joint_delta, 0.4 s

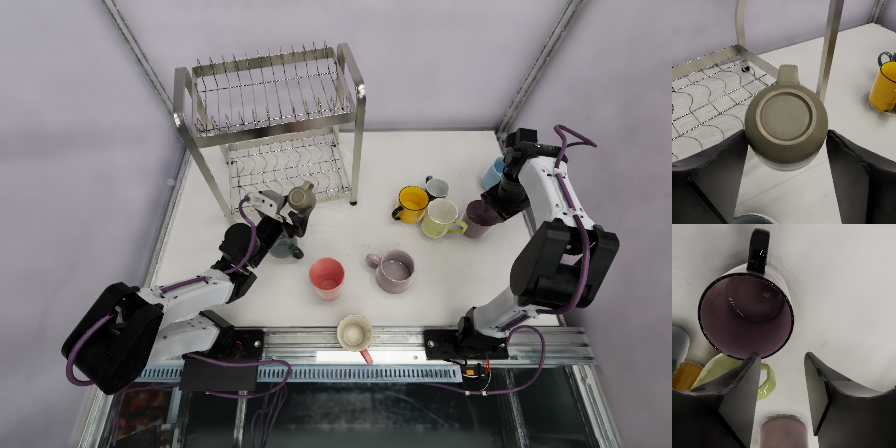R joints -13 94 79 -64 18 50, 306 -402 138, 14 -34 -93, -91 -42 2, 37. L joints -32 68 16 55 -1 0, 311 116 191, 86 -51 6, -51 -86 0, 63. Camera -125 2 848, 50 2 -87, 0 -100 -2

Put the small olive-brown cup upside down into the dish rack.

R476503432578493470501 L555667556622547496459
